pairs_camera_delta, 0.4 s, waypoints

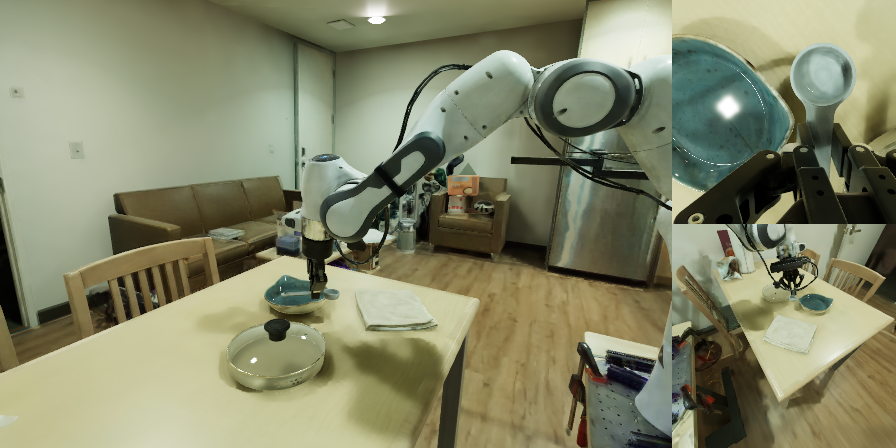R -54 170 884, -8 89 44, 24 45 -86, 19. Camera 461, 1 -97 -23

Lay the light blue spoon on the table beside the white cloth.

position x=+72 y=+6 z=-54 rotation rx=+1.1 ry=+18.5 rz=+2.5 grip=-19
